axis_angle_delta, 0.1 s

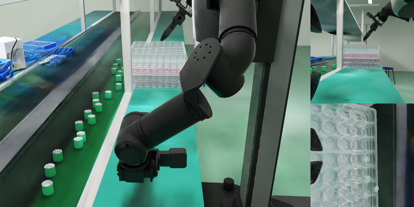R 232 -603 240, 62 1 -79, 2 -100 0, 16. L 248 220 121, -2 -100 0, 0 0 -100, 65. Camera 160 1155 582, 6 -92 -38, -100 -6 0

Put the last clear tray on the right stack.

right position: -0.7 0.4 0.4; gripper: 1.5
left position: 0.0 0.0 0.0; rotation: 0.20 -0.51 -0.83 0.1; gripper: 6.6
